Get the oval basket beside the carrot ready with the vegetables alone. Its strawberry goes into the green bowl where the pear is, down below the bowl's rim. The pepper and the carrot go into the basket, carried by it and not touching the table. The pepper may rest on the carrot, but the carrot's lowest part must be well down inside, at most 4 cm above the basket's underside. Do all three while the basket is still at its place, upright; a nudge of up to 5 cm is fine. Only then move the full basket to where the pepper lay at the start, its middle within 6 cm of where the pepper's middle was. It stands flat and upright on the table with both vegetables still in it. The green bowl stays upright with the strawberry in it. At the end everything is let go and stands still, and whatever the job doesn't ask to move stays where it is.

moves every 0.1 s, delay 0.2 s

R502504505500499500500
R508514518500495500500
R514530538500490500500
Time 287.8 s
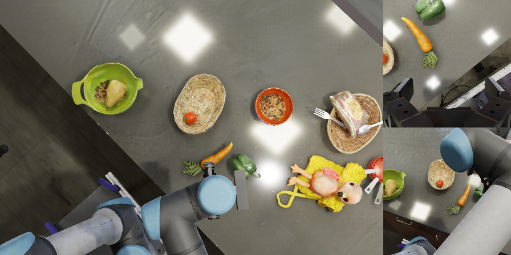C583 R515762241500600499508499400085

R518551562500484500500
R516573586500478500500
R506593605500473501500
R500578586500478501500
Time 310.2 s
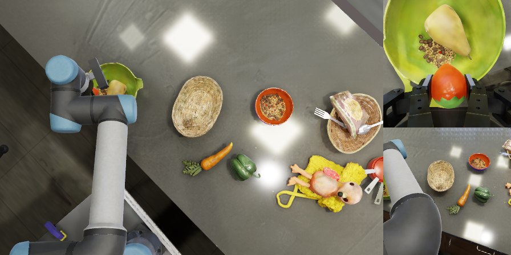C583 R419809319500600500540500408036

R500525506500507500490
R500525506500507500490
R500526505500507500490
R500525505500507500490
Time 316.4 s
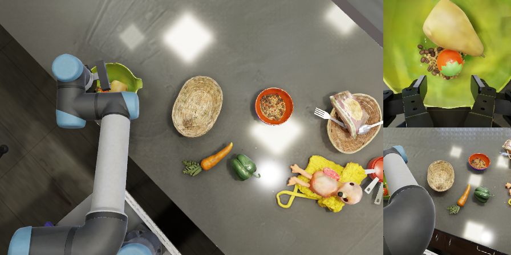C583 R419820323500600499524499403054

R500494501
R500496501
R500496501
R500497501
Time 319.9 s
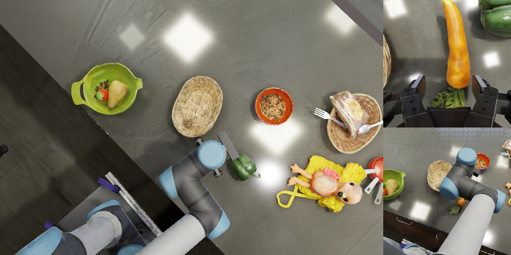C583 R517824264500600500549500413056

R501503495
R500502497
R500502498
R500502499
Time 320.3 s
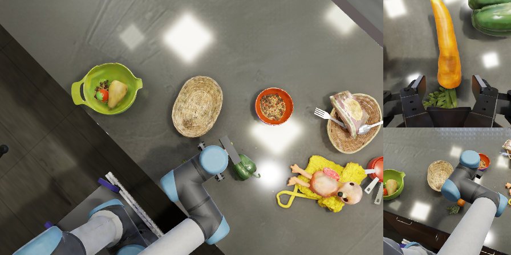C583 R518824262500600500550500413056

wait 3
R499506500
R499511500
R499512500
R499514501
R500515501
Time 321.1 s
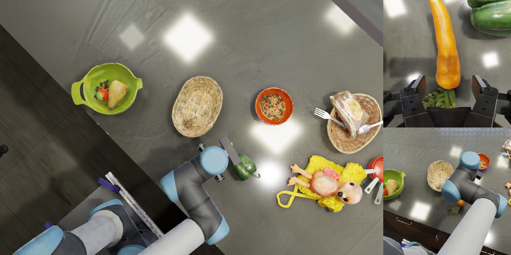C583 R518826261500600500550500413056

R500515501
R499515501
R499514501
R499513500
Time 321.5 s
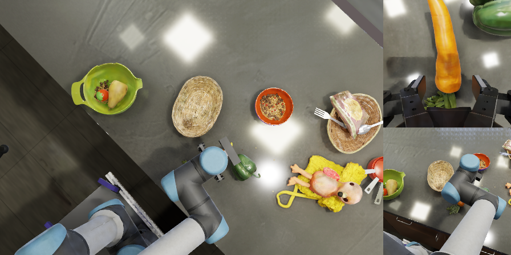C583 R518829261500600500550500413056

R499512500
R499509500
R499509501
R500508501
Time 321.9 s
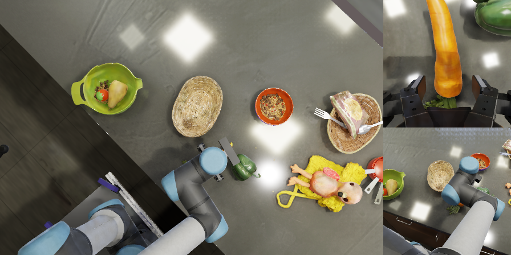C583 R518833261500600500550500413056

R500508501
R500507501
R499507501
R499507501
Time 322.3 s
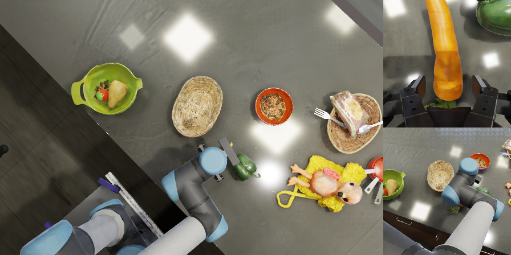C583 R518834261500600500550500413056

R499506500
R499505500
R499504500
R500504501
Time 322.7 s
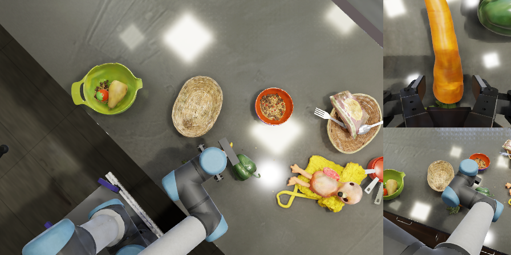C583 R518836261500600500550500413056

R500504501
R500504501
R500504501
R499504500
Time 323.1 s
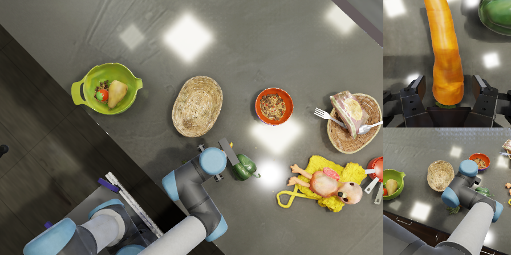C583 R518837261500600500550500413056

R499505500
R499505500
R499504501
R500503501
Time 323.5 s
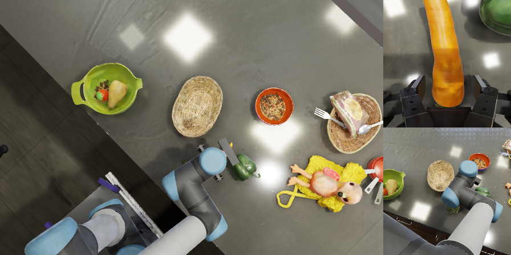C583 R518838261500600500550500413056

R500501501500500500460
R500500501500500500460
R500500501500500500460
R499500501
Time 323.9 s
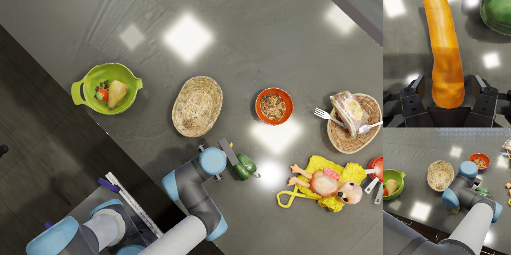C583 R518839261500600500550500413056

R500500500500500500460
R500499500500500500465
R500500500500500500467
R500500500500500500467
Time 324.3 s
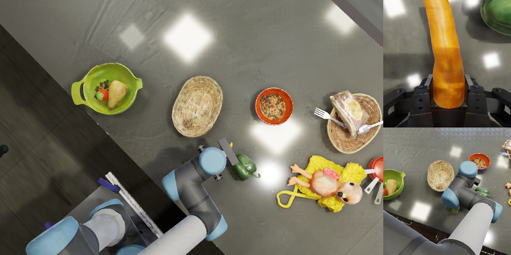C583 R518839261500600500550500413033

R500494500500500500467
R500488500
R500482500
R500477500
R500475500
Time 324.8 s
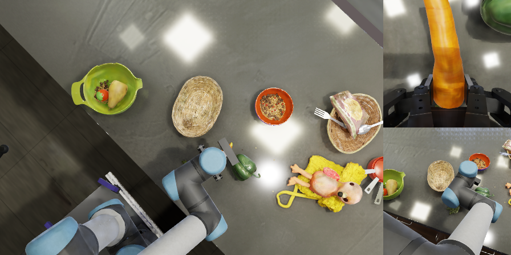C583 R518838261500600500550500413033

R501474501
R501475501
R501475501
R501481501
